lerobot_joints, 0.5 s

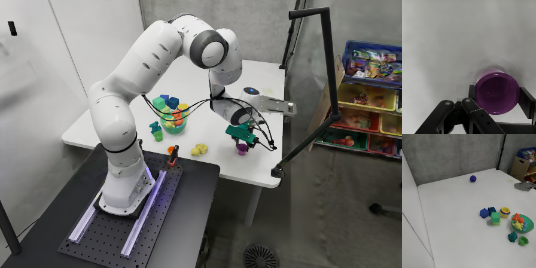R joints -49 46 3 -118 -8 164 -18, 395 -391 40, 0 0 -100, 34 94 0, 59. Camera -481 -406 940, 70 19 -69, 25 -97 -1
{"j1.pos": -48.7, "j2.pos": 46.4, "j3.pos": 2.9, "j4.pos": -118.0, "j5.pos": -8.1, "j6.pos": 164.4, "j7.pos": -18.5, "grip.pos": 67}

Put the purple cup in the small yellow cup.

{"j1.pos": -46.4, "j2.pos": 36.1, "j3.pos": 3.7, "j4.pos": -123.7, "j5.pos": -7.3, "j6.pos": 159.5, "j7.pos": -16.0, "grip.pos": 50}
